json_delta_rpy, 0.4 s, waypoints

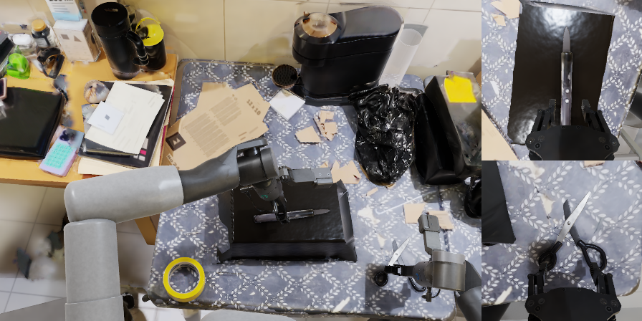R 339 -396 65, 26 -1 -97, -6 -100 0, 68. L 438 -71 171, 7 -31 -95, -98 -21 0, 42. Camera -2 19 1200, 48 3 -87, 9 -100 2

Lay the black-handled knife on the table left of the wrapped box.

{"right": {"position": {"x": 0.1, "y": -0.2, "z": 0.1}, "rotation": {"roll": 0.0, "pitch": -0.1, "yaw": 0.0}}, "left": {"position": {"x": 9.2, "y": -23.5, "z": -36.6}, "rotation": {"roll": 0.1, "pitch": 0.1, "yaw": 0.5}, "grip": 0.56}}
